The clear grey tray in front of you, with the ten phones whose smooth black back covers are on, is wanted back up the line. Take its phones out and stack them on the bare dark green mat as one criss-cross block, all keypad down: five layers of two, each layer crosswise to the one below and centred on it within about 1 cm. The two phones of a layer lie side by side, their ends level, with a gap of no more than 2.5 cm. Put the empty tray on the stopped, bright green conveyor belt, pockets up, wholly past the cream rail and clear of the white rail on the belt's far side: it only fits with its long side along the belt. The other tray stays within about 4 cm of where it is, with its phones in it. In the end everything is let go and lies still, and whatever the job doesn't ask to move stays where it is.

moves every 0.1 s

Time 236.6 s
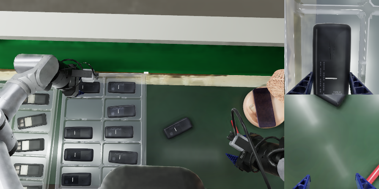C576 R572759265457587525550500587057e607677186 L439783325534594500500500400047e406682269

L499502499500500500489
L498502499500500500490
L498491499500500500490
L497481498
L511474495500498500490
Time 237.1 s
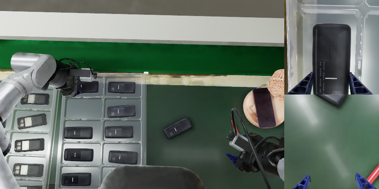C576 R572759265457587525550500587057e607677186 L439778324534594501502500400047e403679269

L527472492500496500490
L537483489500497499490
L536495489501497500490
L534500487500497500490
L536499488500497499490
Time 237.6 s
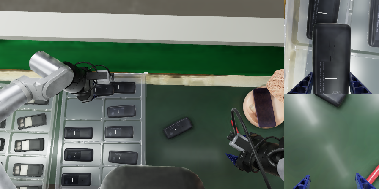C576 R572759265457587525550500587057e607677186 L455773319534594504511500401047e400674269

L536500488500496500490
L536501487500496500490
L536500488500496499490
L536500488500496499490
L536500488501496500490
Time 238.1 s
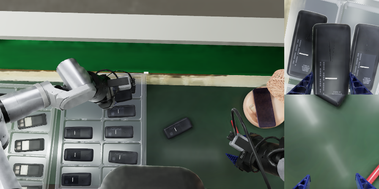C576 R572759265457587525550500587057e607677186 L473773312533594507522500402047e406675272

L536501488500497500490
L536501487500497499490
L534501488500496500490
L534502487500496500490
L535501488500496500490
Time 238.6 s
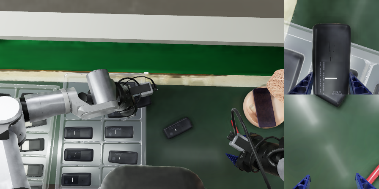C576 R572759265457587525550500587057e607677186 L491774306532594511530500405047e416679275

L534502487500496500490
L534502488500495500490
L533502488500495500490
L530502490500496500490
L518502494
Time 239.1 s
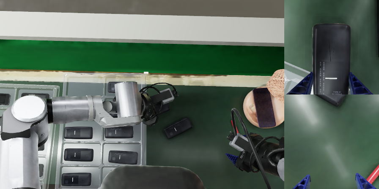C576 R572759265457587525550500587057e607677186 L507775300532594513538500408047e428683276

L514502496500498500490
L514502497500497501490
L516501494
L511501497501498500490
L508501498
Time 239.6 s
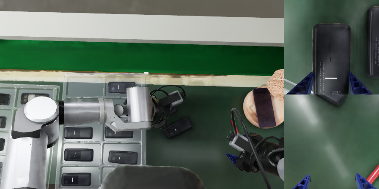C576 R572759265457587525550500587057e607677186 L514775298531594515542500409047e434685276

L507501497
L507501497499499500490
L506501498
L506501499500499500490
L506500499
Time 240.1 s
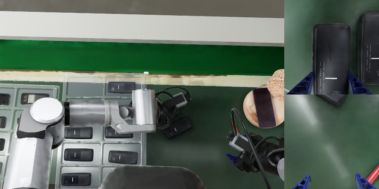C576 R572759265457587525550500587057e607677186 L517776296531594515543500410047e437686276

L503500500
hold
hold
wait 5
L504506503500498500490
L508512507
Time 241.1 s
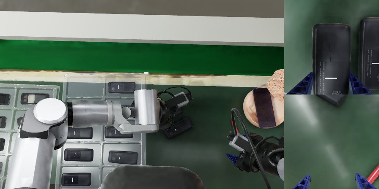C576 R572759265457587525550500587057e607677186 L519777297531594515544500410047e440687275

L508514505
L504515503
L502513500
Re504491502 L500510499
Re505490502 L499506499500499500514
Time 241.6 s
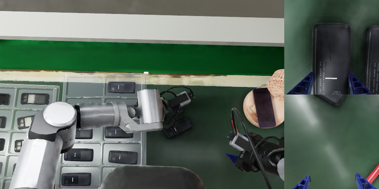C576 R572759265457587525550500587057e608676187 L521783299531594516545500411049e443689274

L499503499500499500511
L500490498500500500507
L500477498
L489477492500502499500
L477485484501504498500
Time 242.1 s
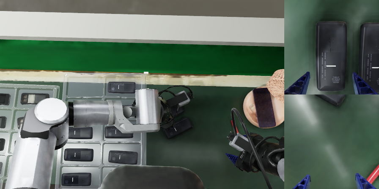C576 R572759265457587525550500587057e609675187 L518775297532593516544501410057e438686275

Re504490502 L472491479500505499500
R493501502500499500500e505493507 L473496475500505499500
R487502504500498500500 L472500476500504498500
R483501507501497501500 L470502474499505498500
R488501505 L479501482500503499500
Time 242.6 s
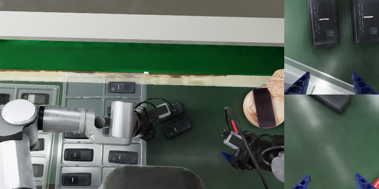C576 R567760267456587524548500588057e610676191 L504773287535592515538501407057e420684274

R481502507501496500500 L480501481500503499500
R472503510500495500500 L474501478500504498500
R466503513500494501500 L469502476500505498500
R476502509501496501500 L480501481499504499500
R476502509501496501500 L480501481499503499500
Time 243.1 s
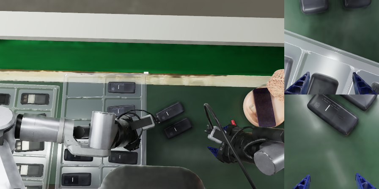C576 R555762272454587521541500591057e609683199 L492773279538591514531501405057e406683269

R471504510500495501500e495515523 L475500479500504498500
R466503513501494501500 L469502474499504498500
R477503509501496500500 L480501481499503498500e476498481
R476503509500496501500 L479502481499503499500e478498480
R471504510500495501500 L475500480500504498500
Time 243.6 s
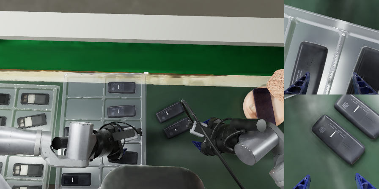C576 R541764277452586517533500594057e605691210 L479774271542590512525501403057e393680260

R467503513501494501500 L470501476500504498500
R477503509500496500500 L479502481499503499500
R477503509500496500500 L479502481499503499500
R472504510500495501500 L475501479500504498500
R468504512500495501500 L469504474499504498500
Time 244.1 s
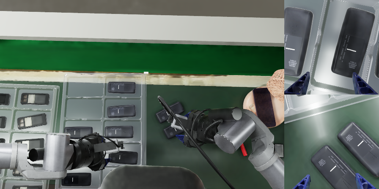C576 R527766283450586513525500597057e597699222 L465774262545589509518501402057e382673251

R478504509500496500500 L480502481499502498500
R477503509500496501500 L479502482499502499500
R473504511500495500500 L475501479500504498500
R468504512501495500500 L469504475499504499500
R478503509501496500500 L479503481
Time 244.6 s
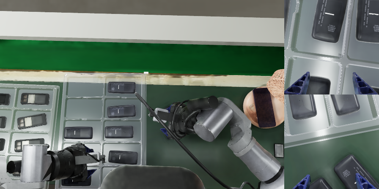C576 R513768288449586509516500599057e588704233 L453775253548587506511501401057e375665242

R478504508500496501500 L478503483499502499500e492489483
R473505511500496501500 L473502480500504498500e491485481
R468505512500495501500 L467504479500503499500
R479504509500496500500 L478503483
R479504509500496500500 L477503482499502499500
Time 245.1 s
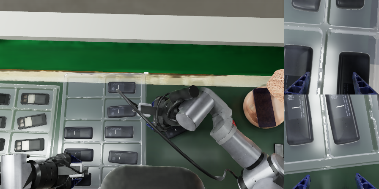C576 R500770294447585504508500600057e578706242 L441776245552586504505501400057e372658235

R473505512500495500500 L474502480499504498500
R470504512500495500500 L468503480499503500500
R480504509 L478502486500502499500
R484504508500498500500 L489501492
R484503508501497500500 L497500498
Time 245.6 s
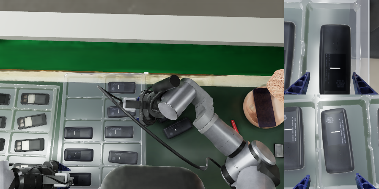C576 R488772298448585500501500600057e567706250 L431777239553585501501501400057e371654234

R485502507501497501500
R488502506
R491502505500499500500
R492501504
R494502504
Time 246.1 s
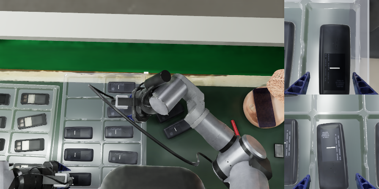C576 R482772301447585499498500600057e561705254 L431777238553585501501501400057e371654234

R495502504500499500500
R495501504e499493509
R494501503e500492509
R498502504501499500500
R501502503
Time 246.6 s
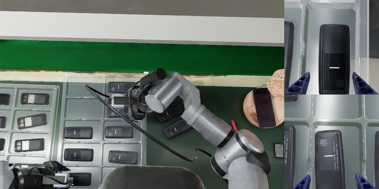C576 R479773302447585498496500600057e560703257 L431777238553585501501501400057e371654234

R502501502
hold
hold
hold
hold
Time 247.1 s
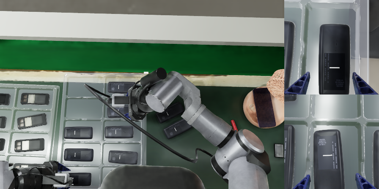C576 R480773302447585498496500600057e560703257 L431777238553585501501501400057e371654234

hold
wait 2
R504507500
R507513499500499500500
R509515498499498499500
R505508499
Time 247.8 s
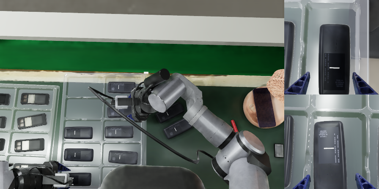C576 R482777301447585497494500600057e560703256 L431777238553585501501501400057e371654234

R500506500
R497507500e501495505
R496508499e501494506
R501505502
R500504501
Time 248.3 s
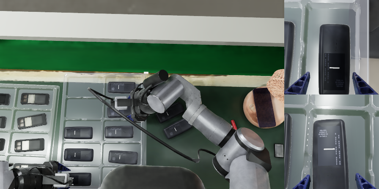C576 R481780301447585497494500600057e560702257 L431777238553585501501501400057e371654234

R499505501
R498504500
R499504499
R499505500e502495505
R499503499e502495505
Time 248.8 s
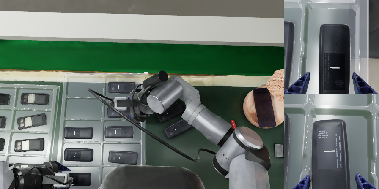C576 R481782301447585496494500600057e560702258 L431777238553585501501501400057e371654234

R502501502
hold
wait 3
R500502500
R500504499
R499503499500500500479
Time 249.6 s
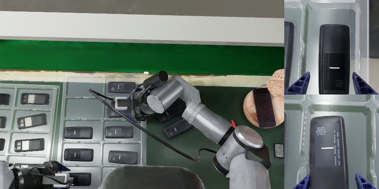C576 R481783302447585497494500600052e560701259 L431777238553585501501501400057e371654234

R499502499500500500479
R499501500500500501489
R499501500500500501489e502497503
R500490500500501500489e508493505
R503479500
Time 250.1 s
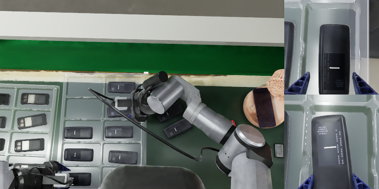C576 R482781301448585497495501600047e562700259 L431777238553585501501501400057e371654234

R510472499501505501490
R518472497501510501490
R525484493500513501490
R525494492500516501490
R528499490500517501490
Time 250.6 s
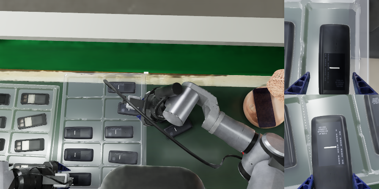C576 R494773299449585510519500598047e577699252 L431777238553585501501501400057e371654234

R527498490500517501490
R528499491500517501490
R527498490500517501490
R528499490500518501490
R528499490500517501490
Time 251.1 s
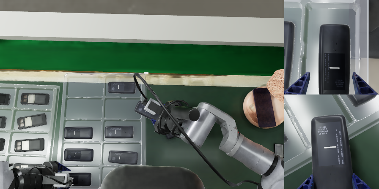C576 R510773295455585528551499586047e589701237 L431777238553585501501501400057e371654234

R529499490499517501490
R529499490499517501490
R529500490500517501490e511503466
R529500490500517501490e509503465
R516500493499510501490
